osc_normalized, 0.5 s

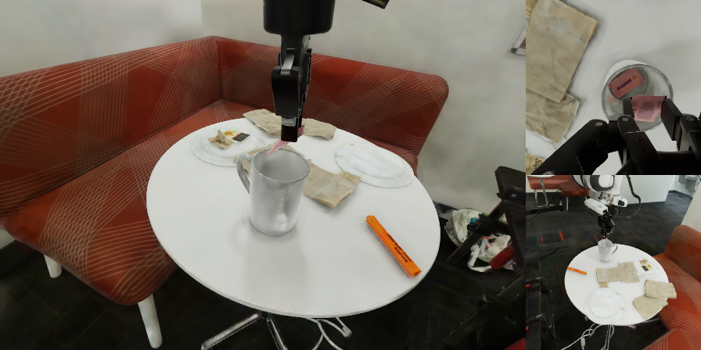R 576 181 186, -11 -3 -99, -27 96 0, 33. Camera 461 480 341, 36 -71 -60, -86 -51 8

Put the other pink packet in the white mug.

[-0.004, -0.002, -0.366, 0.000, 0.000, 0.000, 0.99]
